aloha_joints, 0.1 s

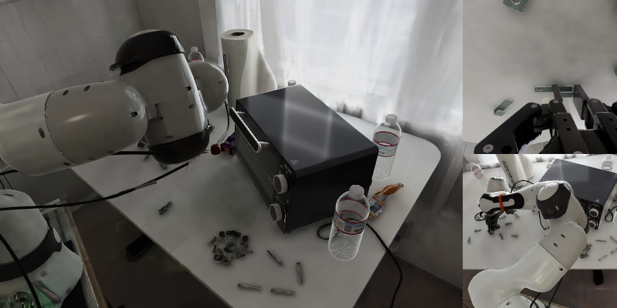R joints -27 79 66 -114 -50 124 -86, 332 415 17, -51 27 -82, -48 -88 0, 21. Camera 190 -541 647, 35 70 -62, 86 -51 -9
[-0.467, 1.376, 1.159, -1.986, -0.872, 2.167, -1.509, 0.24]

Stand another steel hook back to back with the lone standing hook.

[-0.488, 1.325, 1.194, -2.025, -0.859, 2.145, -1.461, 0.00]
